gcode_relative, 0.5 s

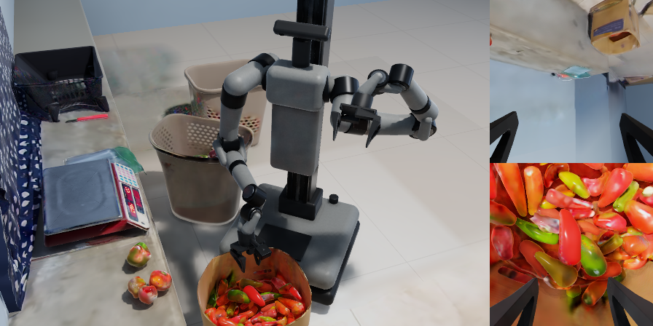R 403 -21 316, 18 20 -96, 85 -53 5, 60. L 321 244 835, 77 -1 -64, 3 100 1, 89. Base. Camera 1562 447 1594, -76 -32 -56, -39 92 0

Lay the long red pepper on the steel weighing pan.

T1 G91 G1 X-0.3 Y10.1 Z-20.7 A0.2 B-0.2 C-0.9 S59.6
